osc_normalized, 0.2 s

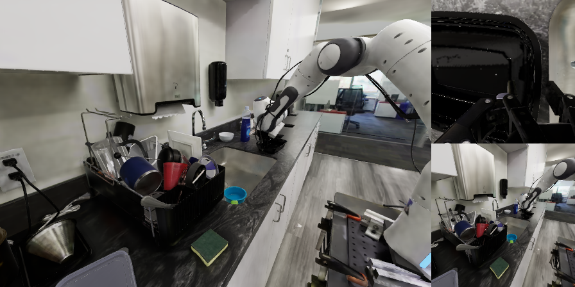R 585 -450 31, -3 -34 -94, 10 93 -35, 39. Camera 247 570 441, 54 -77 -34, -82 -58 0

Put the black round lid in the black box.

[-0.001, 0.010, 0.026, 0.000, 0.000, 0.000, 0.12]
